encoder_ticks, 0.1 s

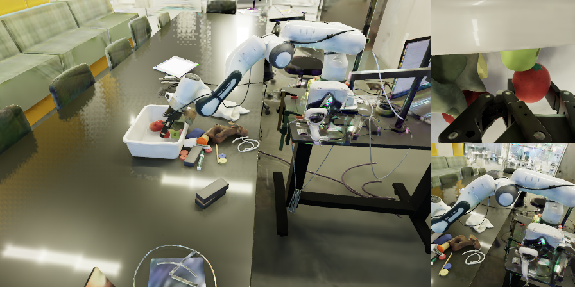R joints 21 82 -4 -51 -3 161 24, 825 271 37, 47 10 -88, -1 99 10, 42. Camera 386 1437 833, 12 -81 -58, -99 -14 0
2282,2985,2003,1473,2018,3884,2322,42

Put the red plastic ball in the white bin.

2283,2981,2002,1465,2018,3884,2323,8
